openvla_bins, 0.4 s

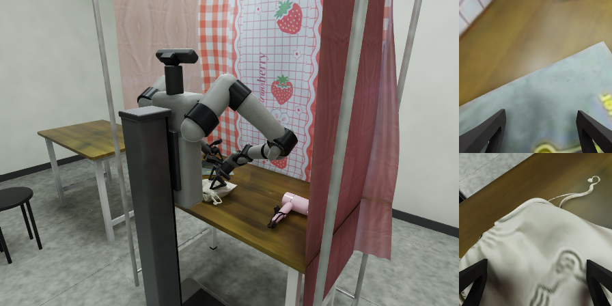R -86 145 1314, -69 70 18, -13 -36 92, 90. L -57 53 1653, 73 69 1, -29 32 -90, 63. Camera 651, 0 -94 -34

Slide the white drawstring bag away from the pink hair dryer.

119 129 125 129 121 125 254 128 128 128 128 128 128 178
